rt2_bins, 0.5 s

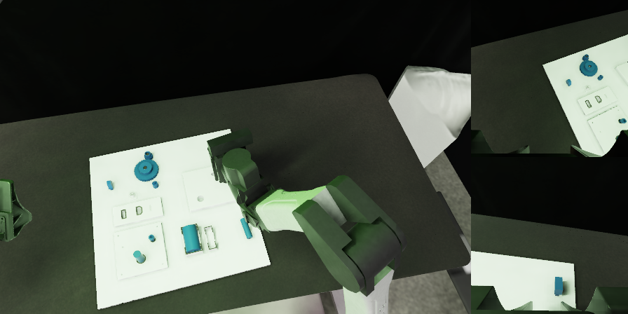R 471 -61 50, 93 16 -33, 18 -98 2, 34. L 327 350 207, 64 -25 -72, -34 -94 2, 51. Camera 14 -4 827, 50 -9 -86, -19 -98 0

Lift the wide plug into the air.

0 130 125 117 128 127 126 137 128 128 128 128 128 128 81
